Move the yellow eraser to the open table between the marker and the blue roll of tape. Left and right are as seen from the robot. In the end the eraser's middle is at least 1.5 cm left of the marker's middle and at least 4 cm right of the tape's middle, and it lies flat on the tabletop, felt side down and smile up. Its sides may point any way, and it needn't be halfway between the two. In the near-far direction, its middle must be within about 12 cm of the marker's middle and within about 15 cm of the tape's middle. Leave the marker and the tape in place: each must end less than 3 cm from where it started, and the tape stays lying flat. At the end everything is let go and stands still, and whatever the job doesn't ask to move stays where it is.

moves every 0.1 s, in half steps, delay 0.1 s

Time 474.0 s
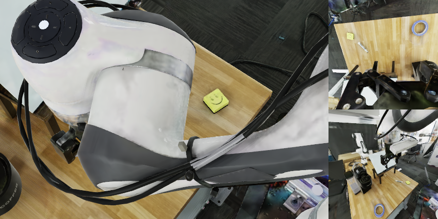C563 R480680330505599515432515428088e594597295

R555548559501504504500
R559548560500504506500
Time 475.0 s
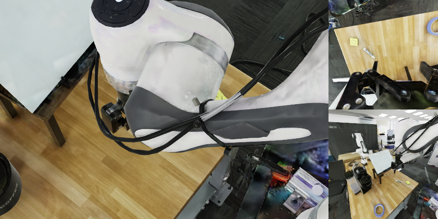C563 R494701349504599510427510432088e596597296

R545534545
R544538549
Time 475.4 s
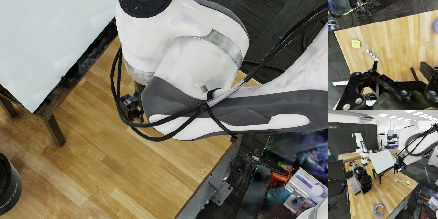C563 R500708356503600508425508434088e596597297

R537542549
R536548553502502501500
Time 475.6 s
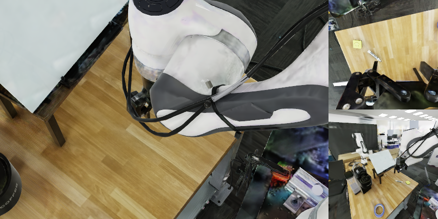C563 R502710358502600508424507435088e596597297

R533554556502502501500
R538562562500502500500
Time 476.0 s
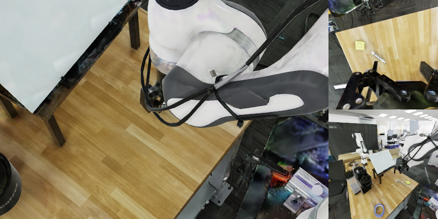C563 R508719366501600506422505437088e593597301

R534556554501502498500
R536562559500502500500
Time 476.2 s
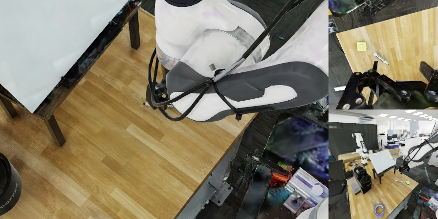C563 R510722368502600505422505438088e591596302

R531552549
R532556552500502500500
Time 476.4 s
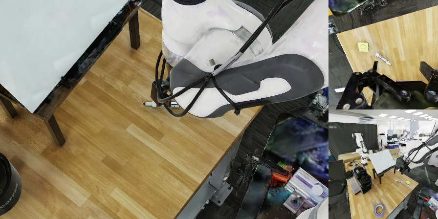C563 R513727373501600505421504439088e588596306

R534560552500502500500
R537566557498502499500
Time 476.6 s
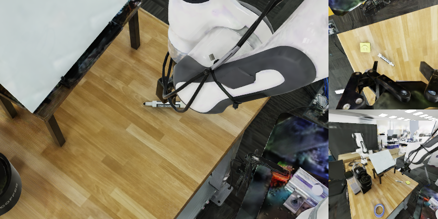C563 R515730375501600504420503440088e586596308

R532554545
R530558547498502499500
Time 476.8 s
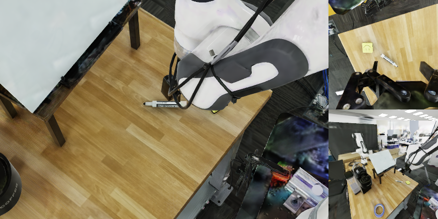C563 R518735380501600504420503440088e583597312

R527560548498504499500
R529566555498506501500
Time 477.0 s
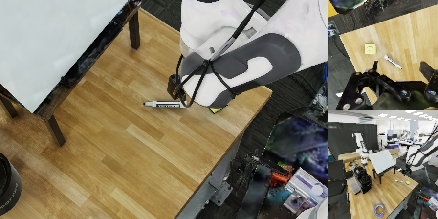C563 R521740383502600503419503441088e580597315

R522554546
R520558550496504501500
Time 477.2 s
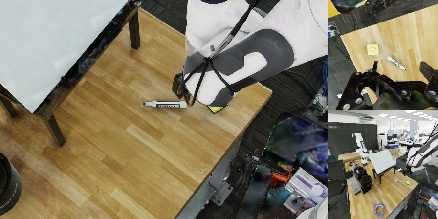C563 R524744386502600503419503442088e577598319

R518562551495504503500
R521570556495504503500
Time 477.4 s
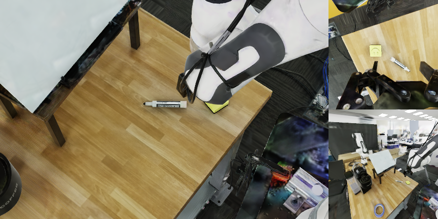C563 R526748388502600502418502443088e574600322

R517558549
R518566549
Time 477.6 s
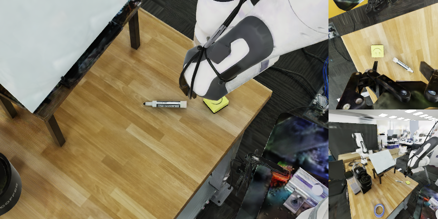C563 R528753391501600501418501443088e570601327

R518570549499504502500
R520578552
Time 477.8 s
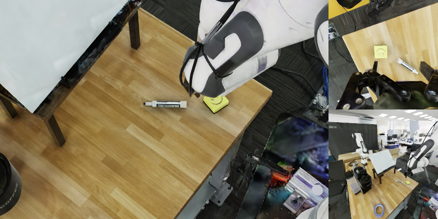C563 R530756394501600500417501444088e568603330

R513564541
R509566538
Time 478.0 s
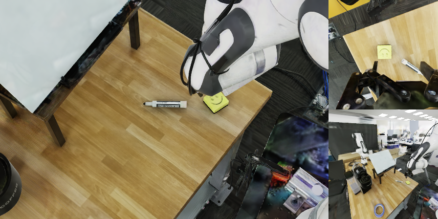C563 R533762397501600500417501445088e564606335

R503562532
R500558529
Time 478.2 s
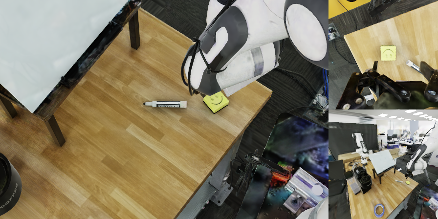C563 R535767399502600500417501445088e562609340

R501552525
R499544523
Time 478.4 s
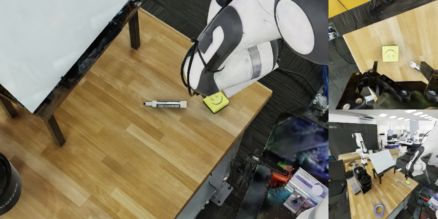C563 R535770401502600500417501445088e560611343

R496530520
R493524515
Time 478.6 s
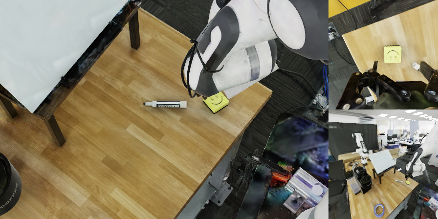C563 R536775402502600500417501445088e559614346

R492520512
R493520510
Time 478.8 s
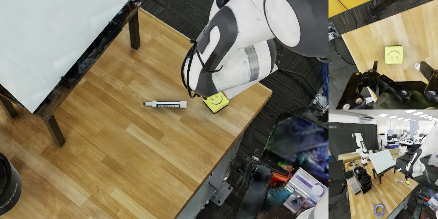C563 R536776403502600500417501445088e558615348

R493522510
R493522510
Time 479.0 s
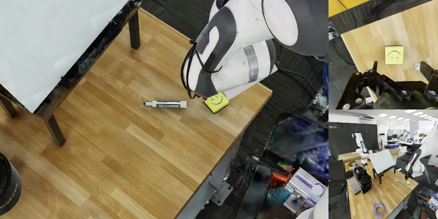C563 R536777403502600500417501445088e558616349

R493524510
R493518510
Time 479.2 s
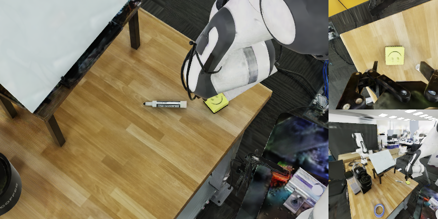C563 R537779403502600500417501445088e558617350

R493514508
R493508508
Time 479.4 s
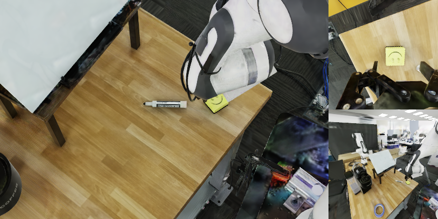C563 R537780403502600500417501445088e557618351

R493504508
R491502508
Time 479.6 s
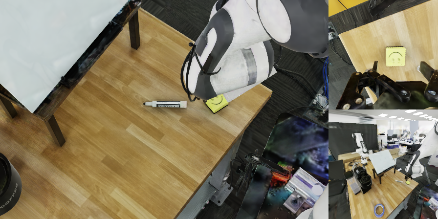C563 R537781403502600500417501445088e557618352

R491500508
R494502507
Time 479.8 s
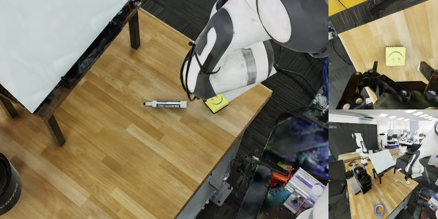C563 R536781403501600500417501445088e557618352

R497502503
hold
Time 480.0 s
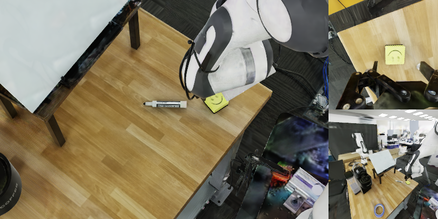C563 R536781404500600500417500445088e557619352

hold
hold
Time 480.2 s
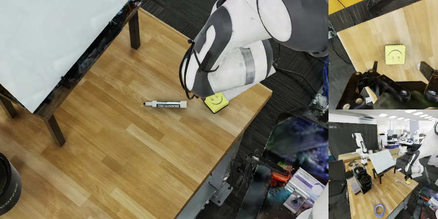C563 R536781404500600500416500445088e557619352

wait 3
R502516499
R504534495500496500500
R506558495500494500500
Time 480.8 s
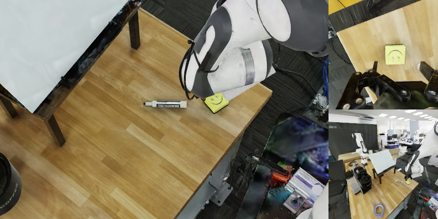C563 R536781404500600500416500445088e557619352

R506578495498494499500
R504574499
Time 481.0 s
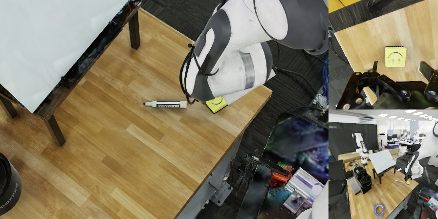C563 R536785403500600500417500443088e557622355

R501566502
R498542506
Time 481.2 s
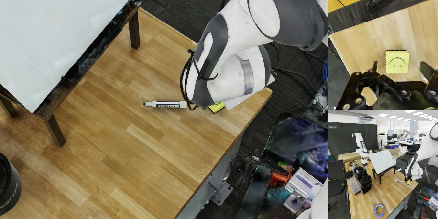C563 R537791403500600500418500443088e556626359

R496520505
R497504503
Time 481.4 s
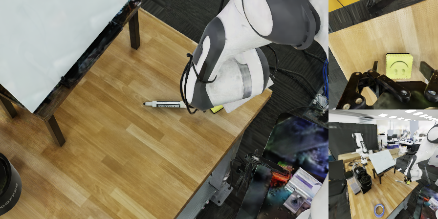C563 R537794403501600499418500443088e555629361

R498494501
R500494500
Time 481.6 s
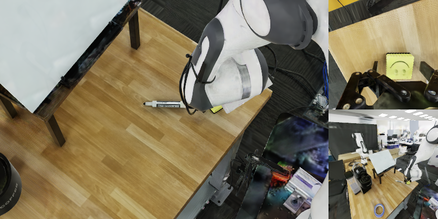C563 R536795403500600499418500443088e554630362

R500494500
R501494498500498500460
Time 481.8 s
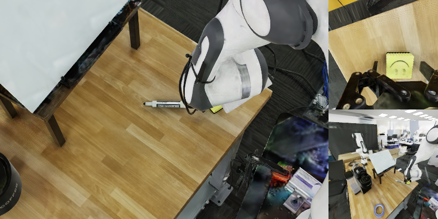C563 R536795404500600499418500443088e554630362

R501494498500498500460
R501494498500498500460
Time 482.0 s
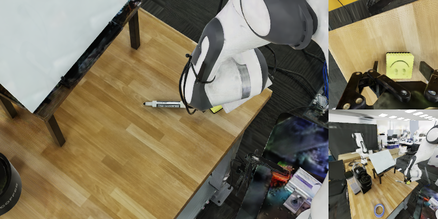C563 R536795404500600499418500443087e554630362

R501494498500500500460
R501494498500500500460
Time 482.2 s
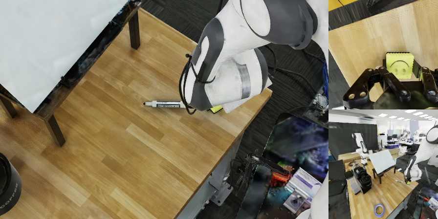C563 R536795404500600500418500442052e554630362

R502496494500500500460
R502496494500500500460
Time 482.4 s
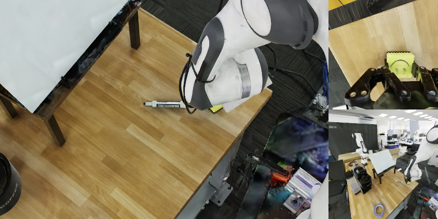C563 R536795404500600500418500442048e554630362

R503496497500500500460
R504482495
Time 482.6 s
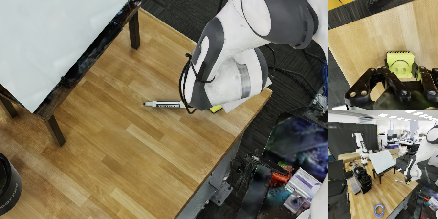C563 R536795404500600500418500442048e554630362

R502466494
R495444488
R487424479
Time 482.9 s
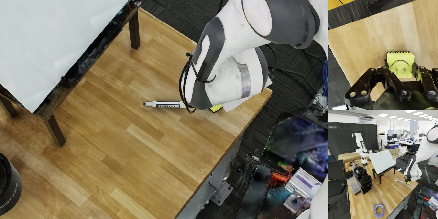C563 R536793404500600500418500442048e555628361

R483424472
R481430467
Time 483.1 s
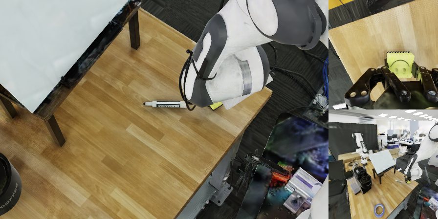C563 R535789404499600501419499442048e556625358

R488452471
R496472478
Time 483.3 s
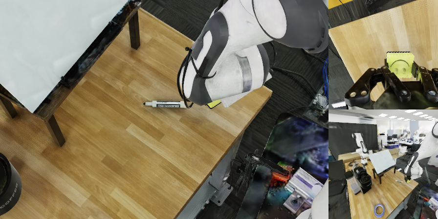C563 R533784402498600500419499441048e557621355

R504488487
R506496493
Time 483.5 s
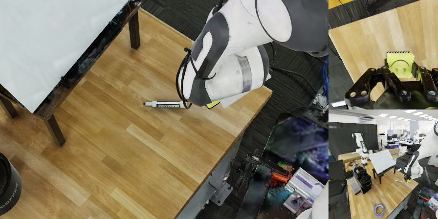C563 R532782401498600500419499441048e557619353

R507498498
R504496499
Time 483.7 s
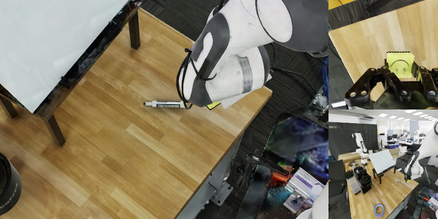C563 R533782400499600500419499441048e557619352

R501496498
R499496498
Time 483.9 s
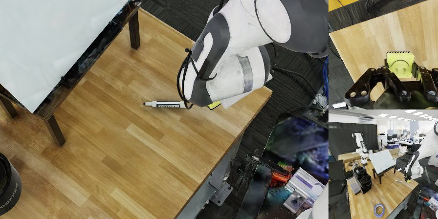C563 R533782400499600500419499442048e557619352

R496496499
hold
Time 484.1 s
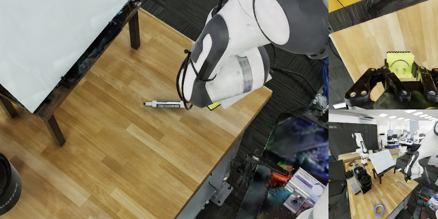C563 R533782400500600500418500442048e556619352

hold
hold
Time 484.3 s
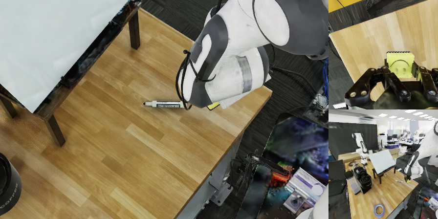C563 R533782400500600500418500442048e556619351

hold
hold
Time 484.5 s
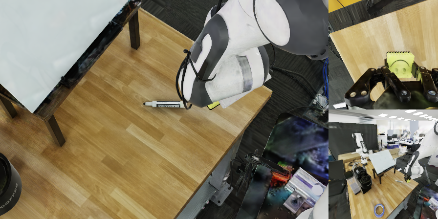C563 R533782400500600500418500442048e556619351

hold
R489492488
R476484476
R455482455
R439482438
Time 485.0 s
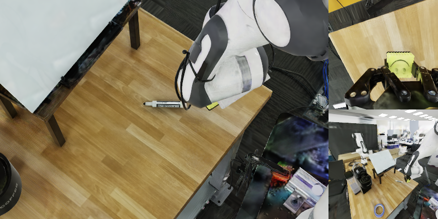C563 R532781399500600500418500443048e556618351

R435484430
R435490426
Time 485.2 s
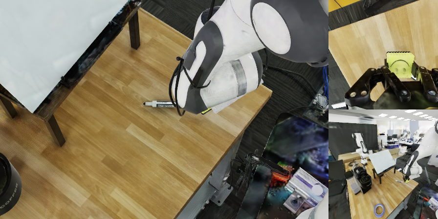C563 R526780394500600500418500442048e554617347

R438494429
R439496433
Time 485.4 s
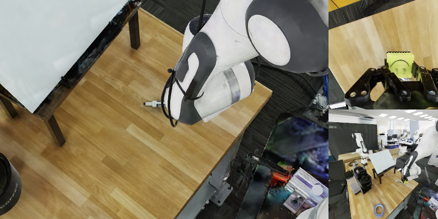C563 R520779388500600499419500442048e551616344

R456498453
R454498453
